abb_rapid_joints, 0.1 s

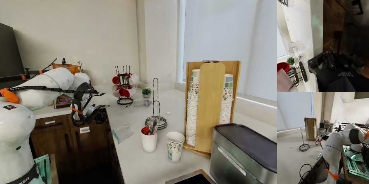R joints 33 71 32 -76 -100 113 39, 535 533 -67, 72 -22 -66, -63 19 -75, 1. Camera 144 -561 511, 55 80 -26, 82 -58 -5
MoveAbsJ [33.3,71.1,32.3,-75.8,-99.6,113.3,38.6], vmax, fine, tool0;
g_MoveTo 1.0;

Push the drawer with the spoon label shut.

MoveAbsJ [34.1,68.1,33.4,-78.2,-98.9,110.8,39.2], vmax, fine, tool0;
g_MoveTo 41.0;
